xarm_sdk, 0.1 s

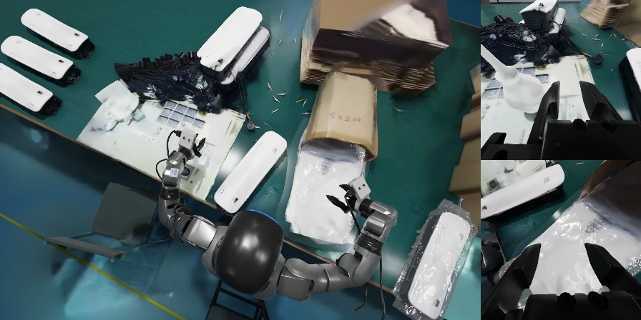R 312 -216 149, 25 67 -70, 84 -51 -19, 66. L 298 328 124, 89 -3 -46, -3 -100 2, 30. Camera 72 48 917, 25 12 -96, 42 -91 0
right.set_servo_cartesian([312.1, -216.0, 149.4, -164.5, -43.7, 47.6])
right.set_gripper_position(686)
left.set_servo_cartesian([298.2, 327.6, 124.5, 177.7, -62.6, 0.6])
left.set_gripper_position(315)

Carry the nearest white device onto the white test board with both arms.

right.set_servo_cartesian([312.1, -206.2, 142.1, -162.4, -42.3, 53.3])
right.set_gripper_position(652)
left.set_servo_cartesian([305.7, 288.5, 111.3, 176.6, -57.3, -4.0])
left.set_gripper_position(224)
